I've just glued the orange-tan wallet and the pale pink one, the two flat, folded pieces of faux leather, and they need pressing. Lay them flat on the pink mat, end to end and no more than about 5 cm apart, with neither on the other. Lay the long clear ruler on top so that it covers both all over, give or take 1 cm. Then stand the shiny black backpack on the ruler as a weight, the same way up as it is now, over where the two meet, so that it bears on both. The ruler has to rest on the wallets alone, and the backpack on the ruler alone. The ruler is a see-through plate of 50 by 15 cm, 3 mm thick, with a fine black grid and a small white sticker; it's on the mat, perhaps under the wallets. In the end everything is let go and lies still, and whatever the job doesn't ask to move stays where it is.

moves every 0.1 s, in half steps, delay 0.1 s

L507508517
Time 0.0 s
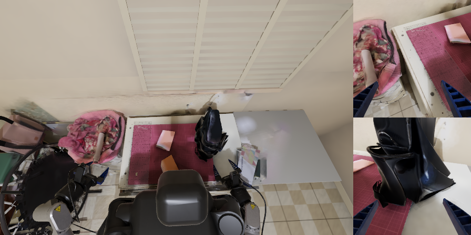C561 R570751305470526592595497532102e568711181 L389725296527557577594500467102e396719194

L513514534498496501500
L526524558496494502500e475474504
L534532577496494502500e464468517
L546550596492494502500
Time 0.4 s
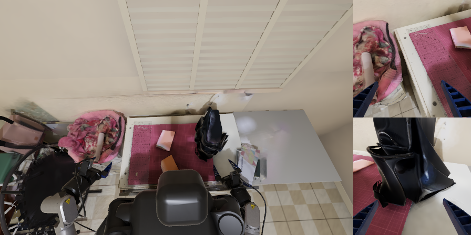C561 R570751305470526592595497532102e568711181 L392728306523558578596500472102e393717198

L554554619494494501500
L560554627494494501500
L560556627494492501500
L558554628495494503500
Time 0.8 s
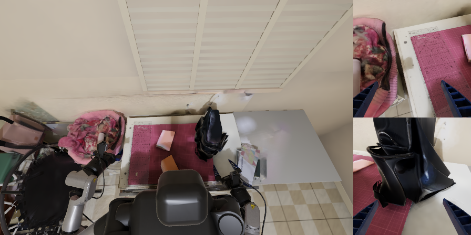C561 R570751305470526592595497532102e568711181 L401740330517562576598498480102e383716215

L559552629495494503500
L556552628494492501500
L559550629494492501500
L559552629494490501500
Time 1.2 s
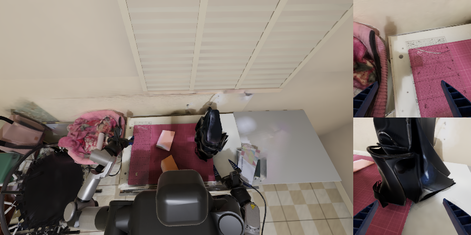C561 R570751305470526592595497532102e568711181 L411752356510566574599499487102e383721245

L560552631494490501500
L561550628494490501500
L558550628494490501500
L552542611496492500500
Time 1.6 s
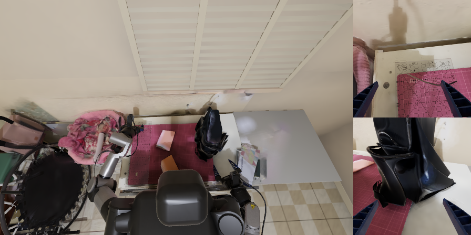C561 R570751305470526592595497532102e568711181 L422763383503570572600500496102e400726271

L542534593496492500500
L529524568496494502500
L525516548
L510508524
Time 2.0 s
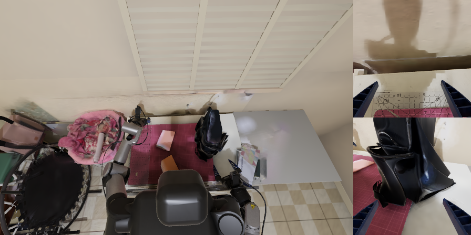C561 R570751305470526592595497532102e568711181 L429770400499572570600500501102e415722287

L503502505
hold
hold
L499514498
L496526497500498500500
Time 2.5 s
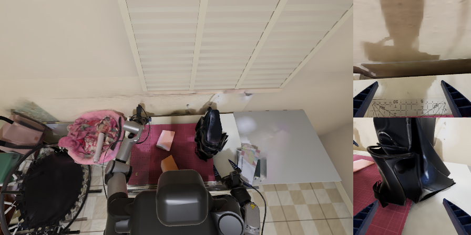C561 R570751305470526592595497532102e568711181 L430771402499571570600500501102e418721289

L496542493
L496548493
L498534483
L499518473
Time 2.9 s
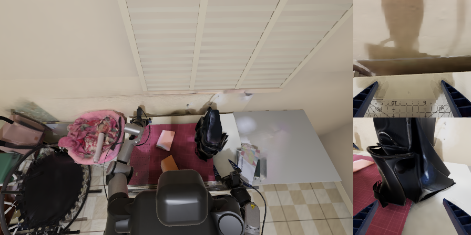C561 R570751305470526592595497532102e568711181 L430778401499571570600500502102e419723288

L501504472
L496504471
L497502468
L496504466
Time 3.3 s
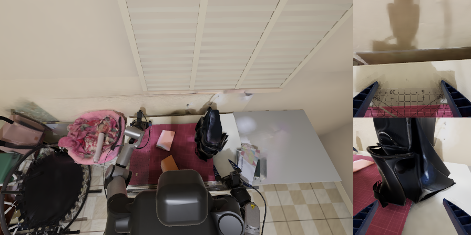C561 R570751305470526592595497532102e568711181 L430778396499571570600500502102e416727283

L495506469
L494506472
L495506482
L495506491
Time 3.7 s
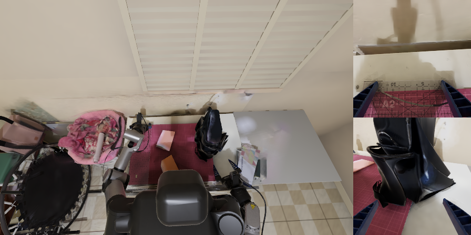C561 R570751305470526592595497532102e568711181 L430778391499571570600500501102e413730279

L495506496
L495506496
L495506496
L495506496
L495506496
L495506496
L496506497
L496506497
L496506497
L496506497
L496506497
L496506497
L496506497
L496506497
L496506497
L496490497
L496474497
L507450496499510503500
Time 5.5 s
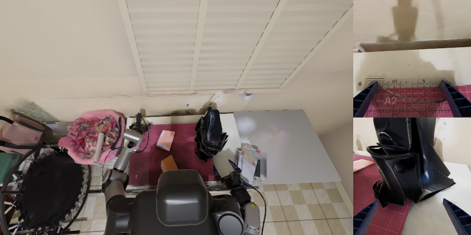C561 R570751305470526592595497532102e568711181 L429778389498572569600500502102e412730279

L517430498499520503500
L524446494499532507500
L527470488498544510500
L536484474493556513500
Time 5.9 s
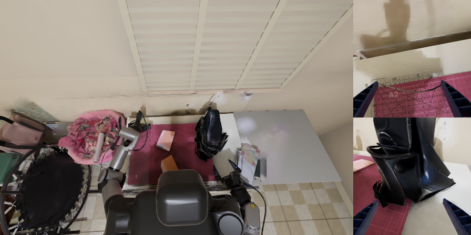C561 R570751305470526592595497532102e568711181 L432770386507575566599504484102e408726279

L540480470490564515500
L544478468491570516500
L540480470491570516500
L541482467490568515500
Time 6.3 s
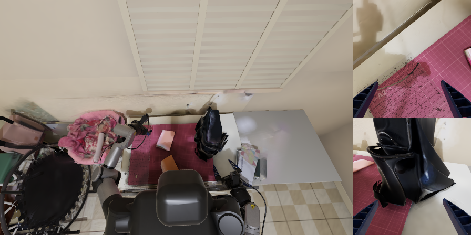C561 R570751305470526592595497532102e568711181 L440769378527583549578511438102e403719282

L542480469490568515500
L542480469491570516500
L547480469491570516500e533438550
L549482469490570515500e544434554
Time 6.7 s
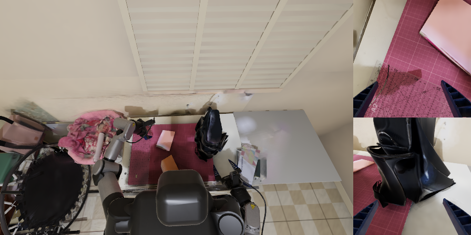C561 R570751305470526592595497532102e568711181 L448767369536590524535510407102e407711290

L539482471490570519500
L540482472491560516500
L540482477492552511500
L525488487496538509500
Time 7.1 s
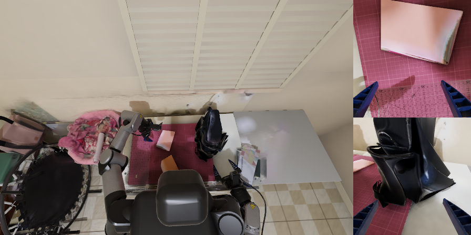C561 R570751305470526592595497532102e568711181 L455765361531595498487502401102e418700299

L516490496499524507500
L512492501500512504500
L506494503
L505494504
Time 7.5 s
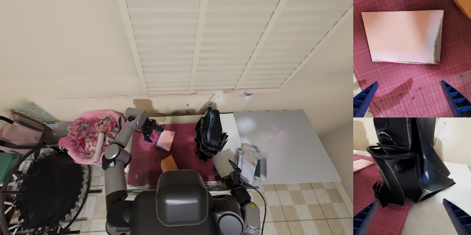C561 R570751305470526592595497532102e568711181 L458764359526596491473499404102e424694302

L507496505
L507496505
L507494505
L505496504
L504498503
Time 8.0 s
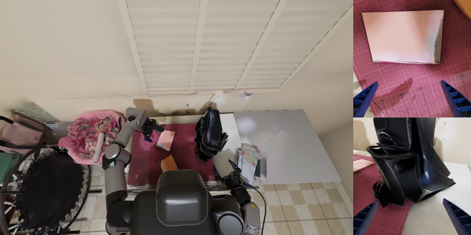C561 R570751305470526592595497532102e568711181 L458764359526596492472499404102e424694302

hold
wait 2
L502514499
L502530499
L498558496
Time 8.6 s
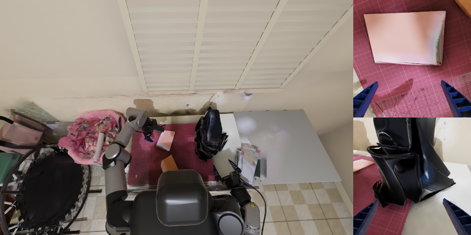C561 R570751305470526592595497532102e568711181 L459765359526596492472500404102e425695302

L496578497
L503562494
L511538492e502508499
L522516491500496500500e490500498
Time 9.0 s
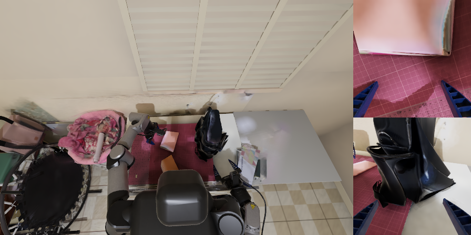C561 R570751305470526592595497532102e568711181 L461777359527596492471500404102e428699302

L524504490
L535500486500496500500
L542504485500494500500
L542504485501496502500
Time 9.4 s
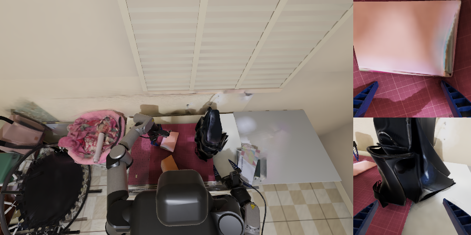C561 R570751305470526592595497532102e568711181 L468778356527596493475500403102e427700301

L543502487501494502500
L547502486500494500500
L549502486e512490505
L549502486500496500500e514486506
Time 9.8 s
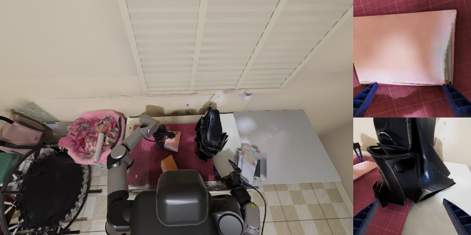C561 R570751305470526592595497532102e568711181 L478778354527596494479500402102e428700301

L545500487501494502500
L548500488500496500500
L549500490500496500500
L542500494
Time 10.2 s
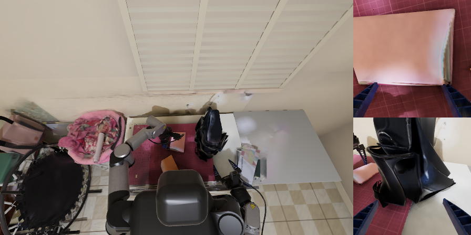C561 R570751305470526592595497532102e568711181 L488778351528596495483500401102e431699302

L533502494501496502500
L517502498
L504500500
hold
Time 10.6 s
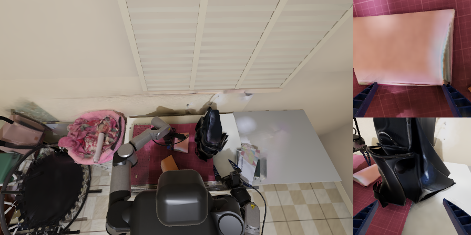C561 R570751305470526592595497532102e568711181 L494779350527596496486500401102e435699303

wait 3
L495486503
L494472501
L489448497
L484434491499498498500
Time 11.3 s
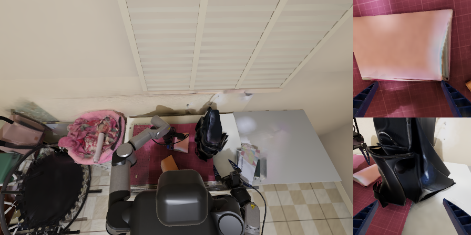C561 R570751305470526592595497532102e568711181 L493775350527596496486500401102e433697303

L476446472500490500500
L471466450501484502500
L462486420501480502500e409468478
L456496403499474503500e407468470
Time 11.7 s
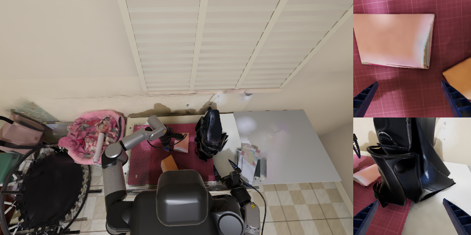C561 R570751305470526592595497532102e568711181 L488765342527596499496500400102e420691301

L448498389498472505500
L450498384500470504500
L448500380500468504500
L449498382498468505500
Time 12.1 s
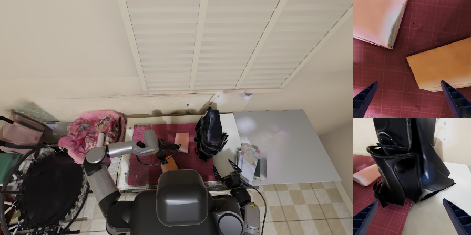C561 R570751305470526592595497532102e568711181 L479764319524597505521500402102e403685294

L454498391497474504500
L458498403499476503500
L468500431499482503500
L480500454499492503500
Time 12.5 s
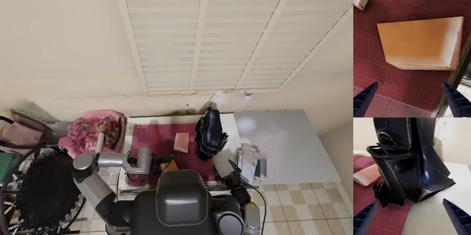C561 R570751305470526592595497532102e568711181 L470764299520598509541500409102e393683287

L490500481
L494502494
L496502500
hold
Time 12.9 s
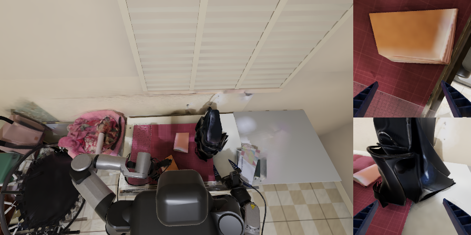C561 R570751305470526592595497532102e568711181 L469764295519598509543500410102e392683285

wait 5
L499514498
L501528497
L503554494
L503572496
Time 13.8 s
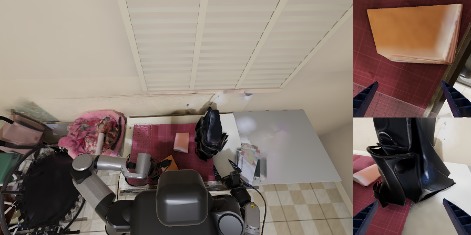C561 R570751305470526592595497532102e568711181 L468768295519598510543501410102e392685285

L506562494
L510542497
L522520507
L530506514500504500500
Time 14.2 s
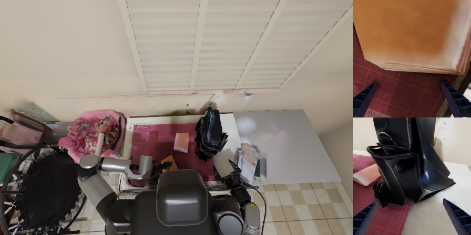C561 R570751305470526592595497532102e568711181 L469779295519598509543500410102e394692287

L528498519500514500500
L524496524500522500500
L523498526501522497500
L526498523501522497500
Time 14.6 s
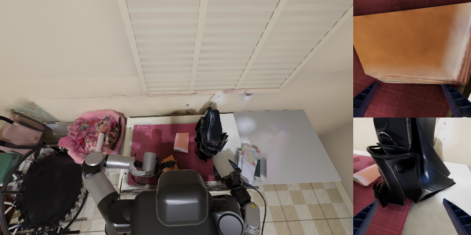C561 R570751305470526592595497532102e568711181 L474779298519598507532500405102e399693290

L525498521500522500500
L526496520500522500500
L526496520499522498500
L527498517499524498500
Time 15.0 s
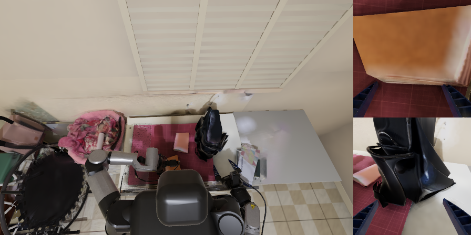C561 R570751305470526592595497532102e568711181 L478779302520598503515500401102e403693293

L530498518502522499500
L531498515501522497500
L530498514499524498500
L528496515500522500500
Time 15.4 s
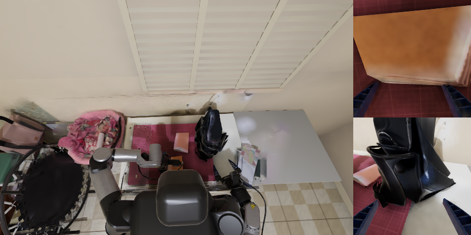C561 R570751305470526592595497532102e568711181 L483779305521598499496500400102e407693296

L529496507500514500500
L527498504500508500500
L517498502
L507498501
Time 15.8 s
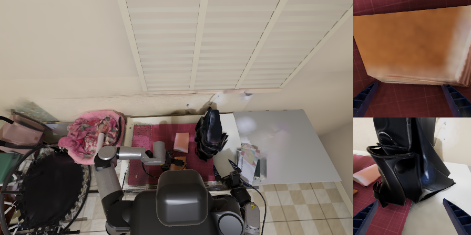C561 R570751305470526592595497532102e568711181 L488779307520598497487500401102e412693298

L503498501
L503498501
L504498500
L504498500
L503498501
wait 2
L498484501500500500460
L496470502500500500460
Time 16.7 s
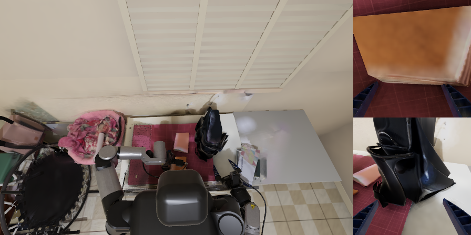C561 R570751305470526592595497532102e568711181 L488779307520598497486500401095e412692298

L485446501506502494460
L476430497509504491460
L464446492518506479463
L459468486527510470479
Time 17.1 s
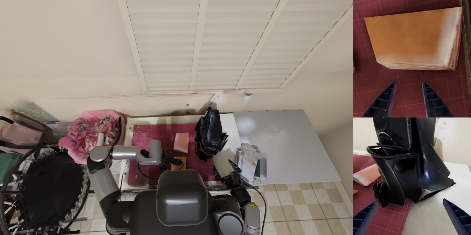C561 R570751305470526592595497532102e568711181 L485768307526597502485506401034e403686293

L438484469534512462493
L432482466541514453500
L421486458541514453500
L419488457541514453500e437440325
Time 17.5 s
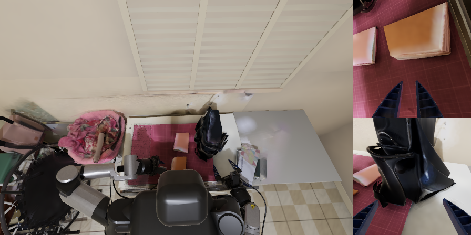C561 R570751305470526592595497532102e568711181 L474761303556579524481540410020e379681268

L414488453542514451500e468448367
L404488456547512448500e487472416
L391490440556512448500e492506446
L378494427563506449500e491546466
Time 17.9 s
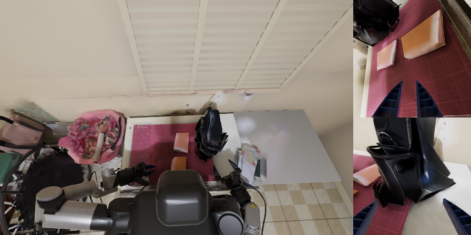C561 R570751305470526592595497532102e568711181 L462757298580548536491569428020e372675245

L358510403571486463500e492572459
L350524383573468475500e495602448
L356544377560444498500e502602427
L376558380545430512500e511602410
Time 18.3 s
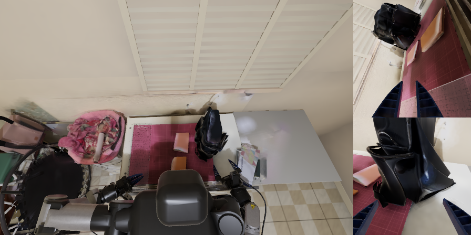C561 R570751305470526592595497532102e568711181 L441758286582511557511593465020e371687238

L404562390526428520500e524594399
L428558407516434521500
L442544429515444519500
L450540436514450518500
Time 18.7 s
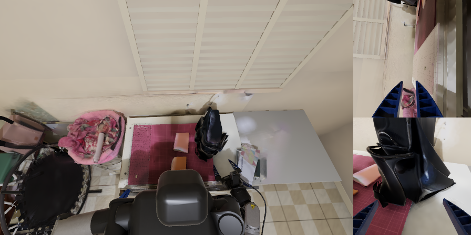C561 R570751305470526592595497532102e568711181 L421769266543504590507599493020e376705220

L466526457511466512500
L481518472506480506500e535520446
L487506489502490504500e517502464
L494502494
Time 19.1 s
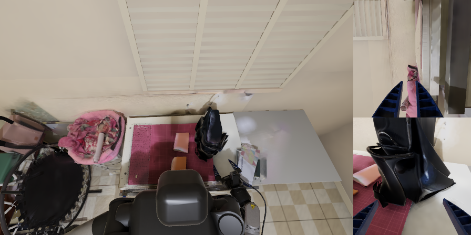C561 R570751305470526592595497532102e568711181 L415774259523500597500600500020e384714208

hold
hold
L504510512
L507522526
L512524544
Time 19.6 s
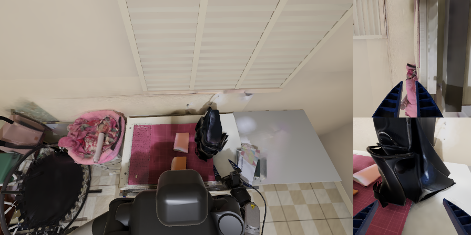C561 R570751305470526592595497532102e568711181 L415775260522500598500600500020e385715207

L513524554
L512510548e505506497
L509500538e503498492
L502498517
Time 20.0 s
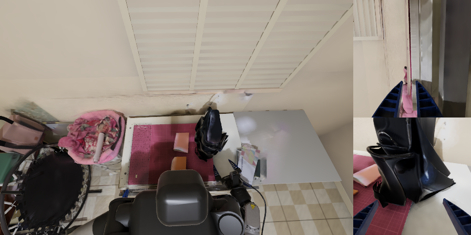C561 R570751305470526592595497532102e568711181 L417779270522500598500600500020e386718209

L503498505
hold
hold
hold
L502500499500502500480
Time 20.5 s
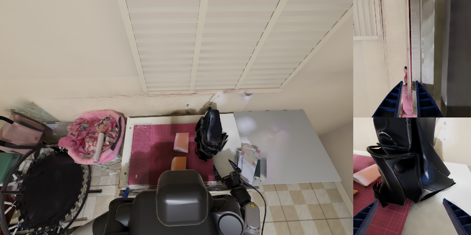C561 R570751305470526592595497532102e568711181 L417779271522500598500600500020e386718208

L500500500500502500480
L500500500500500500492
hold
hold
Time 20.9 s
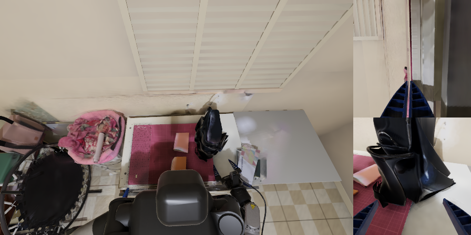C561 R570751305470526592595497532102e568711181 L417779271522500598500600500003e386717208

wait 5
L500500491
L500500479
L502500474
L503500476
L501500486
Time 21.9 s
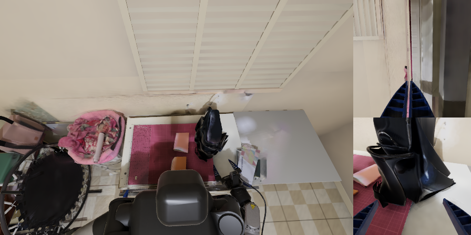C561 R570751305470526592595497532102e568711181 L417779268522500598500600500003e386718207

L501500493e505498488
Le504498491
hold
hold
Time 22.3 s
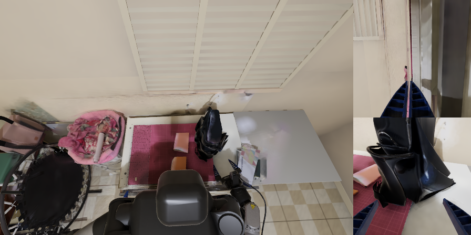C561 R570751305470526592595497532102e568711181 L417779266522500598500600500003e387717205

hold
L502500499500500500514
L502500499500500500514
L500500500500500500510
hold
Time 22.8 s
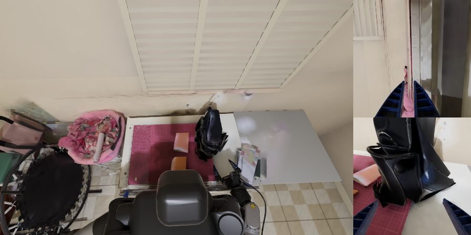C561 R570751305470526592595497532102e568711181 L417779266522500598500600500015e387717205

hold
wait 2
L503500510
L503500519
L502498526
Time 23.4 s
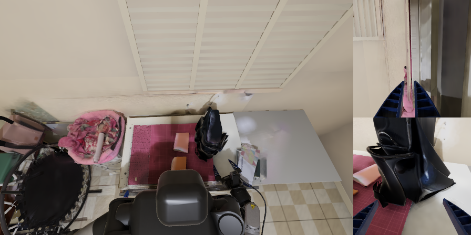C561 R570751305470526592595497532102e568711181 L418779267522500598500600500015e387717206

L501498527
L499498516
L499498507
hold
